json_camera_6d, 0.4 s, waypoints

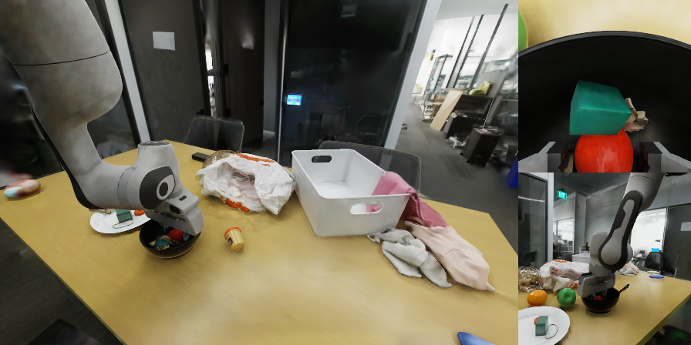R -252 182 622, 0 90 44, 90 19 -39, 55. Camera 477, 0 -89 -45
{"arm": {"position": [-0.252, 0.182, 0.622], "rotation": [0.430, -0.402, 0.808, 0.903, 0.191, -0.386], "gripper": 0.055}}

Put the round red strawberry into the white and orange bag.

{"arm": {"position": [-0.251, 0.181, 0.620], "rotation": [0.431, -0.404, 0.807, 0.903, 0.192, -0.385], "gripper": 0.053}}
